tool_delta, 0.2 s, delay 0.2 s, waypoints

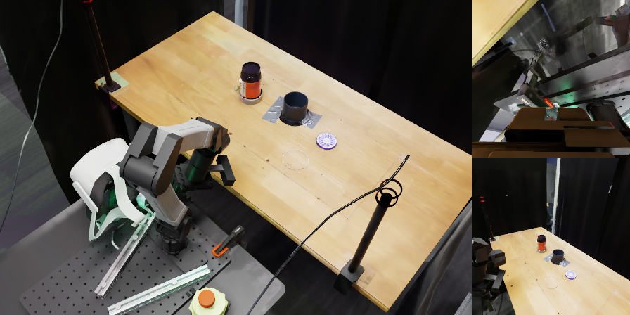R -180 1084 734, -35 93 -8, 28 2 -96, 0. Camera 1137, 0 78 62, 100 0 0

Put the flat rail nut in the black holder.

R491507506499498506500
